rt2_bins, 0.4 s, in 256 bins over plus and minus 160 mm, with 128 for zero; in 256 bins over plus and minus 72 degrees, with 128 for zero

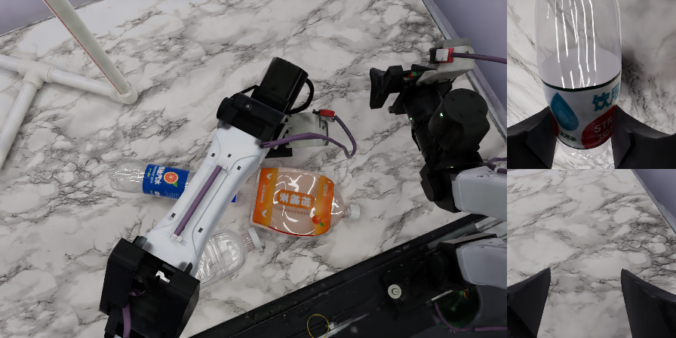R 349 -377 95, 95 -24 -21, -26 -96 -9, 75. L 373 -92 34, 26 -18 -95, -90 32 -30, 49. Camera 135 -3 777, 22 -10 -97, -41 -91 0

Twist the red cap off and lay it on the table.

0 131 139 145 160 133 131 44 128 128 132 128 128 128 238
